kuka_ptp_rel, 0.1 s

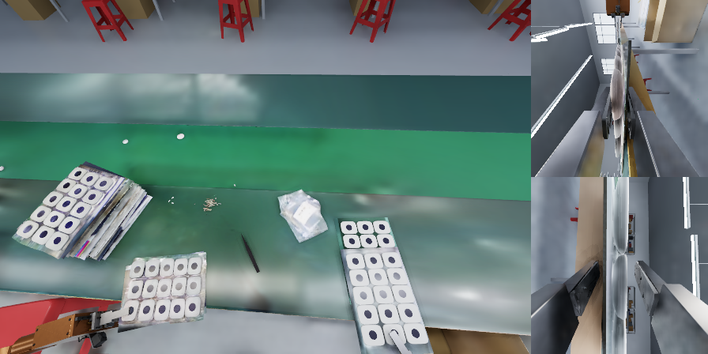R joints 86 -54 -103 -88 32 -38 -86, 487 -439 15, 90 44 -1, 0 1 100, 31. L joints 55 48 -18 -88 -33 -42 91, 507 217 6, 33 -94 0, 0 0 -100, 10. Base. Camera 560 -166 626, 50 5 -86, 4 -100 -4

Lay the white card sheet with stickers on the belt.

R: PTP_REL {A1 0.01, A2 0.00, A3 0.02, A4 -0.16, A5 0.08, A6 0.01, A7 0.12}
R: GRIP(0.0)
L: PTP_REL {A1 -0.04, A2 0.03, A3 0.05, A4 0.11, A5 0.03, A6 -0.13, A7 -0.06}
L: GRIP(0.0)
